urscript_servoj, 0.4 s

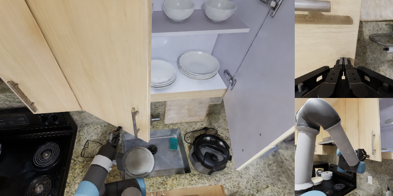R joints -171 -84 133 -217 -115 95, 531 118 772, 95 -27 -17, -17 5 -98, 1. Camera 153 -6 1432, 66 -1 -75, -2 -100 0
servoj([-2.9794, -1.4688, 2.3140, -3.7949, -2.0019, 1.6541])
rq_move(252)

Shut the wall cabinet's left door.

servoj([-3.0920, -1.4469, 2.2913, -3.8048, -1.8375, 1.6191])
rq_move(255)
